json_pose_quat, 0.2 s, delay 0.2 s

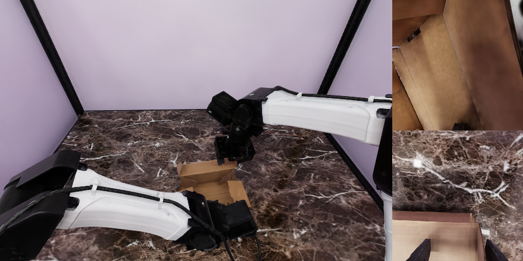R 329 -94 98, 22 10 -97, 15 -99 -7, 56. L 194 -37 14, 59 -12 -80, -77 19 -61, 0. Camera -87 1 580, 76 0 -65, 0 -100 -1
{"right": {"position": [0.329, -0.094, 0.098], "rotation": [0.043, -0.990, -0.070, -0.115], "gripper": 0.056}, "left": {"position": [0.194, -0.037, 0.014], "rotation": [0.206, -0.589, 0.742, -0.244], "gripper": 0.000}}

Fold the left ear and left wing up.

{"right": {"position": [0.349, -0.077, 0.124], "rotation": [0.081, -0.979, -0.068, -0.175]}, "left": {"position": [0.195, -0.036, 0.009], "rotation": [0.206, -0.591, 0.743, -0.238]}}
